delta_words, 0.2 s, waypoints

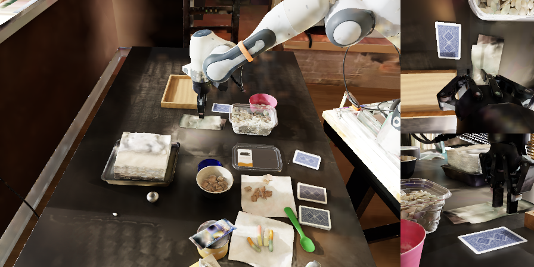R 9 755 1042, 1 100 0, -8 0 -100, 38. Camera 770, 0 64 77, 100 0 0

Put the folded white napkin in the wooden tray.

R left 2 down 8 tipaway 0 close 1
